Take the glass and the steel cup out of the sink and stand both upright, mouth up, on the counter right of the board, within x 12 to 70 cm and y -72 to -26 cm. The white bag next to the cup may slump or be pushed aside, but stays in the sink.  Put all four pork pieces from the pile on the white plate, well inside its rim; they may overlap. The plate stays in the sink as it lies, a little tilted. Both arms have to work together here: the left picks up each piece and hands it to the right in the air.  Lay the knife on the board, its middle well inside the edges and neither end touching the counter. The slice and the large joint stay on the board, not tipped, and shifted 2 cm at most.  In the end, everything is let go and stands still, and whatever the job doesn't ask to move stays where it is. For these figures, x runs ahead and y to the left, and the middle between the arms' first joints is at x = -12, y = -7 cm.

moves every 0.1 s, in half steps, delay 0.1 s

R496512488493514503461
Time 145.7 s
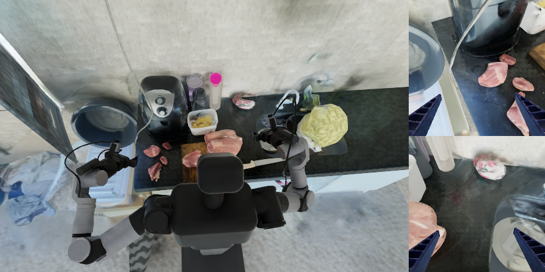C560 R580765414473558577595501532104e612767319 L401766379528558576594500466103e391731262

R493522475486528508461
R481532461480540511474
R479538455474548513493e517470517
R474538452474548513500e520460528
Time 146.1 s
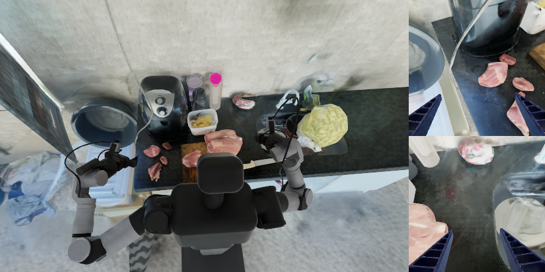C560 R579771408488566574599511506065e612766321 L401766379528558576594500466103e391731262

R483542450475548510500
R478542451474548513500
R480540452473550511500e543396540
R484540451472550510500e531392545
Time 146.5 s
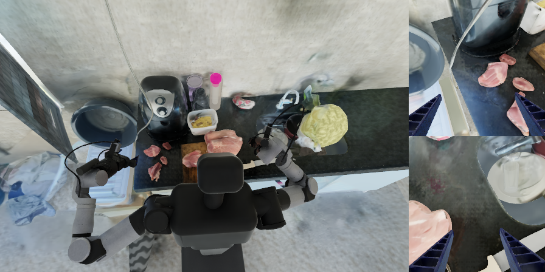C560 R575779397506579561592520465065e615756328 L401766379528558576594500466103e391731262

R486542450473550511500
R485542453472550513500
R484542451472550513500e492456535
R486540454474552513500e491468528
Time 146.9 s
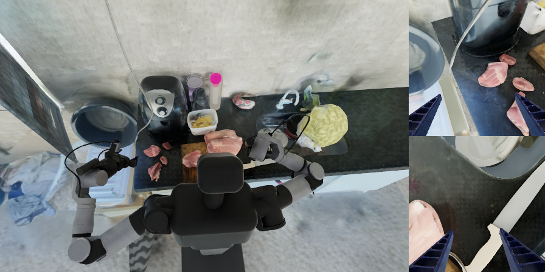C560 R571788386516591538569517430065e618742337 L401766379528558576594500466103e391731262

R485540453473552514500
R485540453473550514500
R482540453474548513500e495502507
R488530463479536509500e501488502
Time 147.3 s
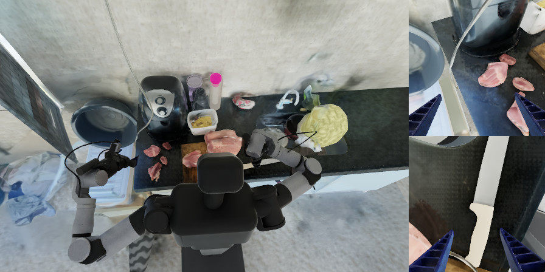C560 R567797376516598514536507407065e615740341 L401766379528558576594500466103e391731262

R494518479487524506500
R498510491494512502500
R499504496e503492500
Re503490500
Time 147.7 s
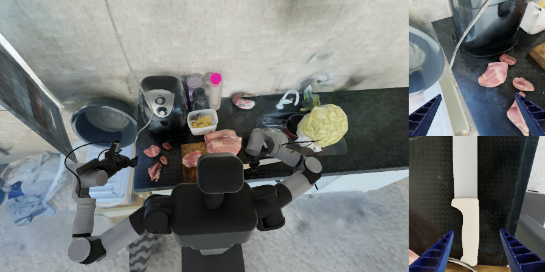C560 R566800372514599503522500402065e616739341 L401766379528558576594500466103e391731262

hold
hold
hold
R503520510
R505538522
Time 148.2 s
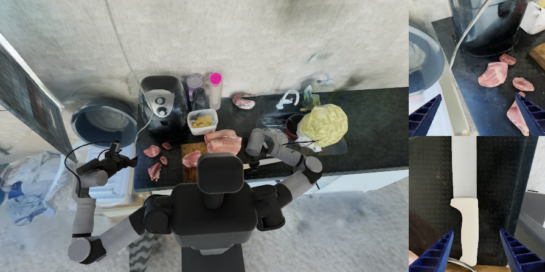C560 R566801373514599503522500402065e616738341 L401766379528558576594500466103e391731262

R506546513
R503542503e506484498
R500524497500502500460e507478499
R504506499500502500460
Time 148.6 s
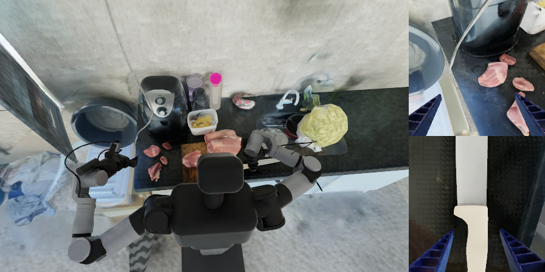C560 R567809375513599503521500402058e616739341 L401766379528558576594500466103e391731262

R501500502500500500460
R502500499500500500468
R502500499500500500474
R502500499500500500475
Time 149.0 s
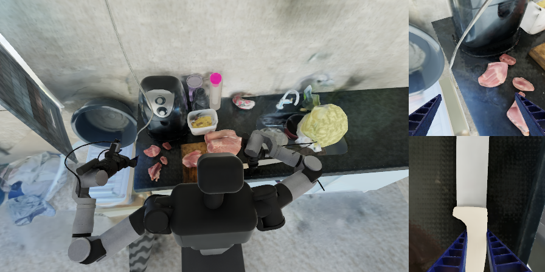C560 R567809375513599503521500402026e617737340 L401766379528558576594500466103e391731262

R500500500500500500475
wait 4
R528496506
R556494512
R544456511
R512422503
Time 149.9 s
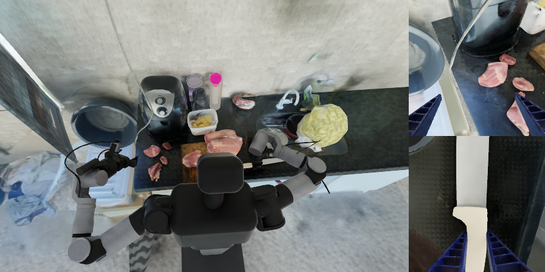C560 R573807376513599503521500402026e619734338 L401766379528558576594500466103e391731262

R453418496503506500490e482458535
R409432483502512499490e456474563
R381458470
R374478468503500500490
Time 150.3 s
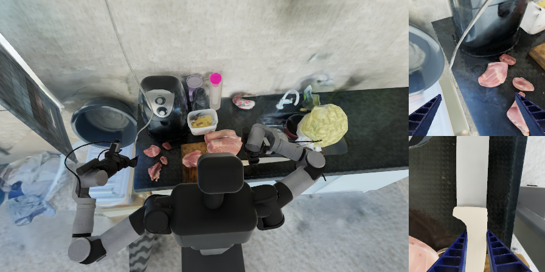C560 R562793373514599501514499401026e613728345 L401766379528558576594500466103e391731262

R370494463
R372498465e392494574
R374500465e385482564
R376498467
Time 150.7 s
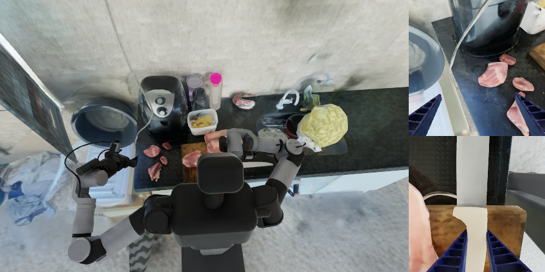C560 R535792365513599502513500401026e593731361 L401766379528558576594500466103e391731262

R372500465
R373500466
R377504468e372468516
R380506468e376460502
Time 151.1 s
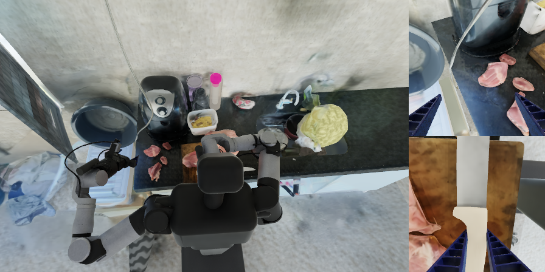C560 R509792357513599502514500401026e567731368 L401766379528558576594500466103e391731262

R419524483
R454544491
R485544497e482492497
R495534497e493480501
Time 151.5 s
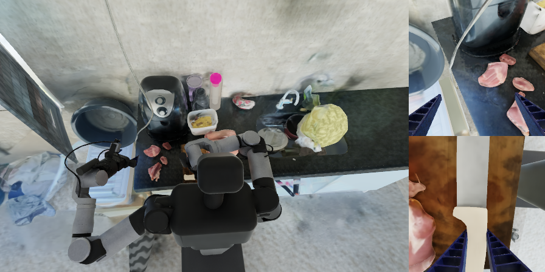C560 R494798353513599502515500401026e552728368 L401766379528558576594500466103e391731262

R502514506502500499527
R501504504502500499527
R500498503500500500522
R500500503500500500505
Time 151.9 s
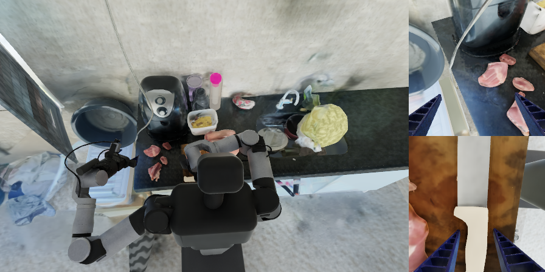C560 R494801353514599502515500401049e551726368 L401766379528558576594500466103e391731262

hold
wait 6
R500462500
R500426500
R518400513503494500524
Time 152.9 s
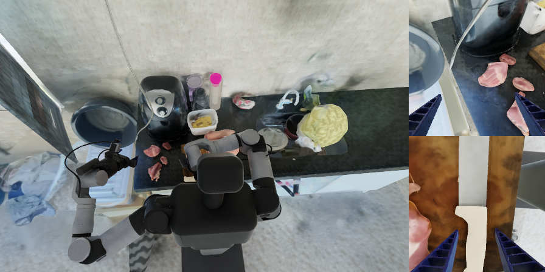C560 R494797353514599502515500401052e552723368 L401766379528558576594500466103e391731262

R542394523503490497524e540412496
R574430541505478496514e572424496
R598468558507466497500
R618492557505464491500
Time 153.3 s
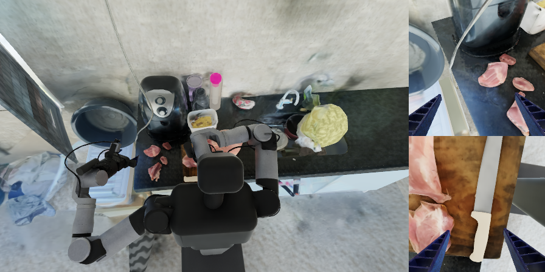C560 R505780360515599506527502404075e562710368 L401766379528558576594500466103e391731262

R615496557507464492500
R613498555505466493500e607476470
R615498557505466493500e605472459
R616498558505466493500
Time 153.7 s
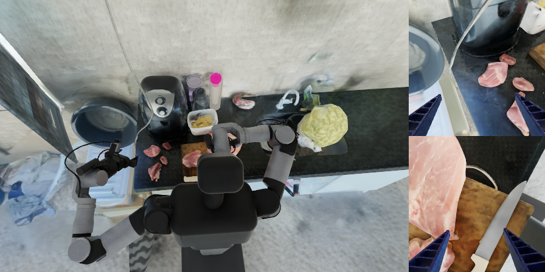C560 R529779373517597515553504415076e584707363 L401766379528558576594500466103e391731262

R613500555504468492500
R613500555504468492500
R613498555505468493500
R613498555505468493500
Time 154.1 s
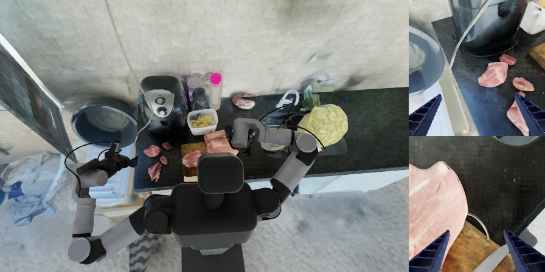C560 R553778386518596523573503432076e603705352 L401766379528558576594500466103e391731262

R612500556505466493500
R611508562505468493500
R610516563505468493500
R605532564503474495500
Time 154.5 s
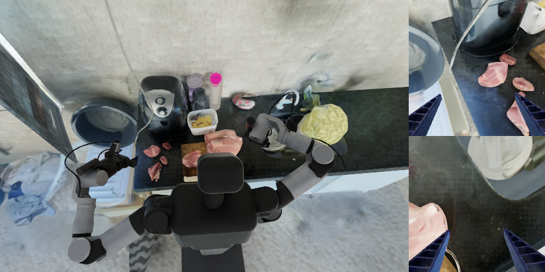C560 R576778399515594532589501455076e616706340 L401766379528558576594500466103e391731262

R601544568503482497500
R590560571500494500500
R584570573
R570582572
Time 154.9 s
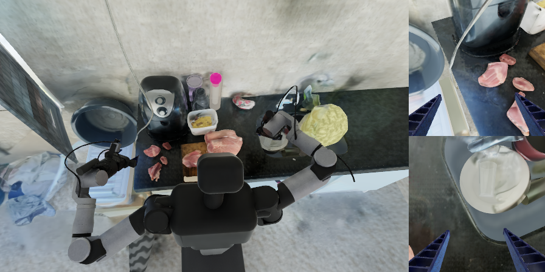C560 R595788414512593536594501466076e619709337 L401766379528558576594500466103e391731262

R565586568
R550570552e479556535
R537552537e483548527
R515526519
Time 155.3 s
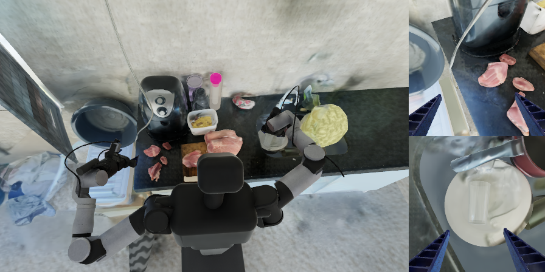C560 R606803427513593535594500466076e615719344 L401766379528558576594500466103e391731262

R504508505
hold
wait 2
R503532510500504503500
R508564519500508503500
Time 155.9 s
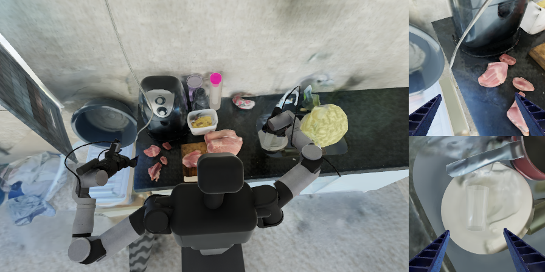C560 R608805429512593535593501464076e613722346 L401766379528558576594500466103e391731262

R513586520498512504500
R514588524498512504500
R515580522498508504500
R513570520
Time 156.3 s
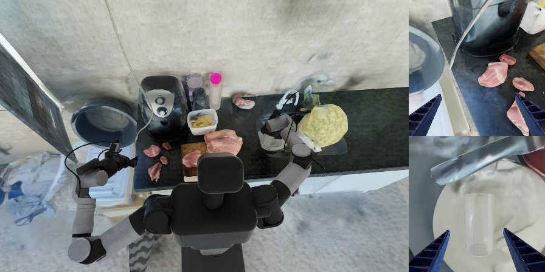C560 R609821434512593534591504459076e607732352 L401766379528558576594500466103e391731262

R514550517
R507538512
R507518505500502500460
R503506500500502500460
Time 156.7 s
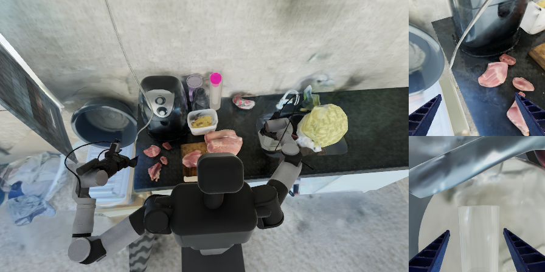C560 R611831437512593534591504458069e599739356 L401766379528558576594500466103e391731262

R500500500500502500460
R500500500500500500460
R500500500500500500460
R500500500500500500460
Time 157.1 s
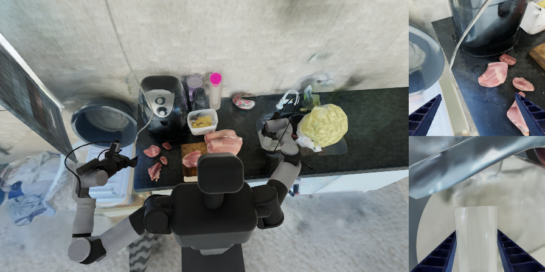C560 R611831437512593534590504458052e599739356 L401766379528558576594500466103e391731262

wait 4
R501462494505500496490
R501426492508500494490
R497400480517496489490
R487432480515496490490
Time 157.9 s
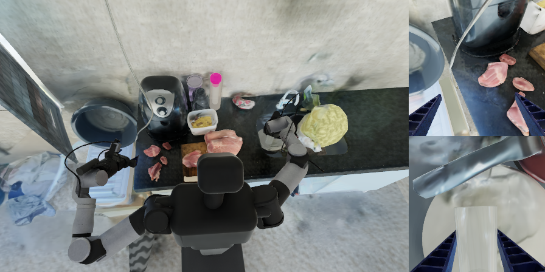C560 R613821436516591538590503456052e607732351 L401766379528558576594500466103e391731262

R487422464520494487490
R491414453536496478490
R492442468529494485490
R477462452530492486490
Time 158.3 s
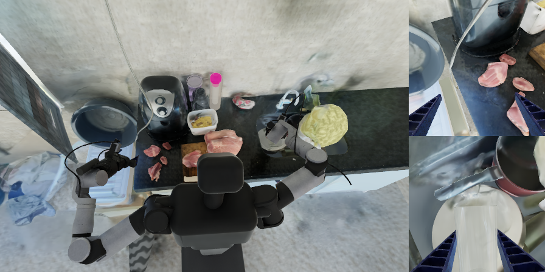C560 R613804430527579555590500456052e619719338 L401766379528558576594500466103e391731262

R501444448546498478490
R494462448533494484490
R491470443532494485490
R498466466528498487490
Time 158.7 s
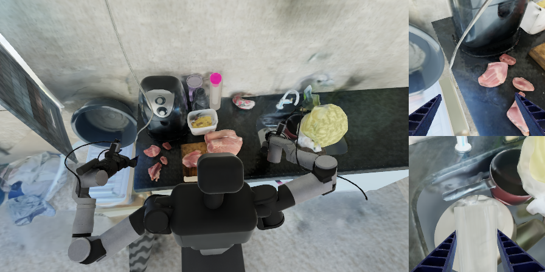C560 R613795422534557575591501458052e625716328 L401766379528558576594500466103e391731262

R495474440535498482490e513522472
R500448430557498475490
R495466401559486478490
R497474394560476482490
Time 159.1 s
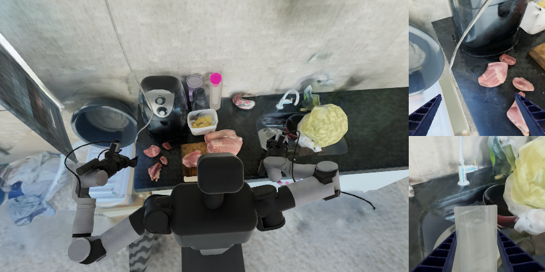C560 R614785412538524589592501461052e627720323 L401766379528558576594500466103e391731262

R503490382560464485490e515558445
R503502372560454488490e509570441
R504516368558448486490e502588442
R503526369556446486490e490606446
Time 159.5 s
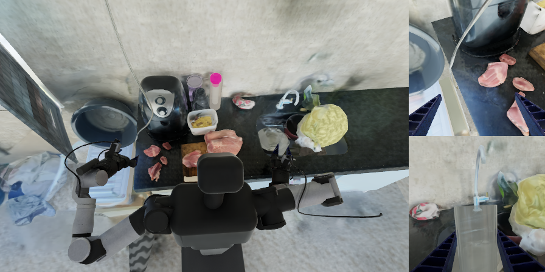C560 R613781394517484597599505484052e629731315 L401766379528558576594500466103e391731262

R506538403537466488490e485590456
R509538444517486492490
R504530473507494497490
R504536479
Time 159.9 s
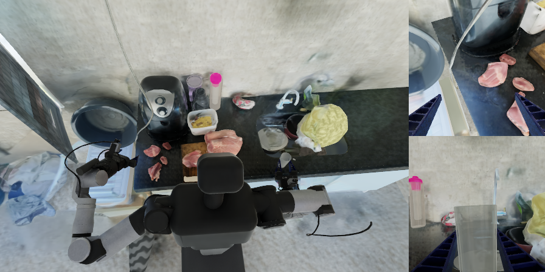C560 R613788377495462592600501506052e627747307 L401766379528558576594500466103e391731262

R501522489e491524476
R501506494e497510480
R504496499
hold
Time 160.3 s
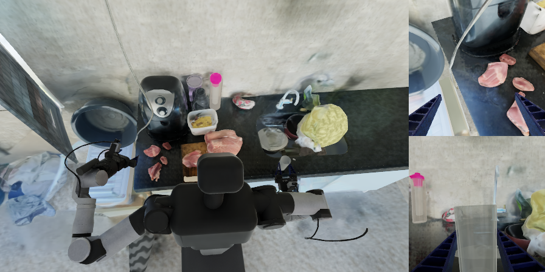C560 R614791375494462592600500506052e625751304 L401766379528558576594500466103e391731262

hold
R500502500
R500508500
R500512500
R500508500e496512475
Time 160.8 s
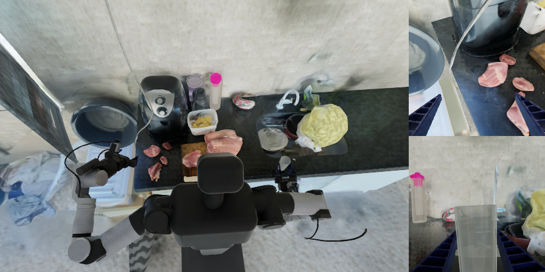C560 R614793375494462592600500506052e625752303 L401766379528558576594500466103e391731262

R500508500e496512470
R506508498
R503512500
R500500500
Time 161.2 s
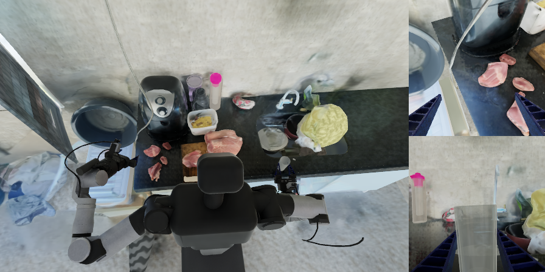C560 R614793375494460592600500507052e624754300 L401766379528558576594500466103e391731262

R500500500500500500490
hold
hold
hold
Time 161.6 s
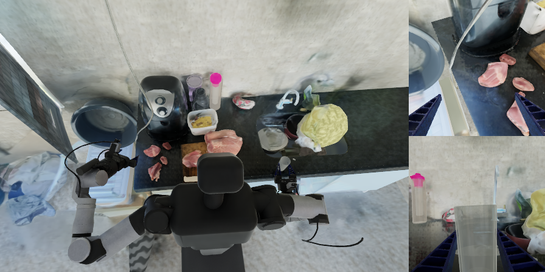C560 R614793375494460591600500507052e624754300 L401766379528558576594500466103e391731262

hold
R500502500500500500531
R500502500500500500531
R500500500500500500526
